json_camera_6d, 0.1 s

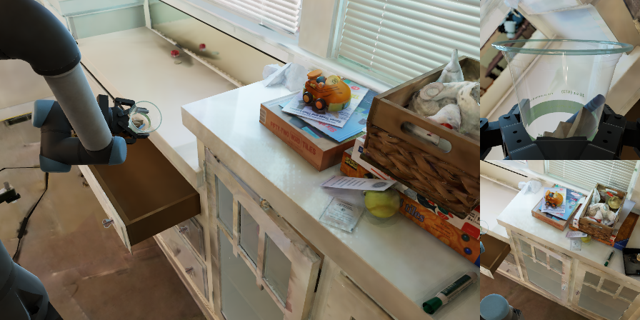R -294 -113 1152, 82 4 57, 8 98 -18, 66. Camera 908, 0 -79 -61
{"arm": {"position": [-0.294, -0.113, 1.152], "rotation": [0.565, -0.190, -0.803, 0.077, 0.981, -0.179], "gripper": 0.066}}

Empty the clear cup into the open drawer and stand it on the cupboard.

{"arm": {"position": [-0.322, -0.083, 1.213], "rotation": [0.634, -0.036, -0.773, -0.110, 0.984, -0.137], "gripper": 0.066}}
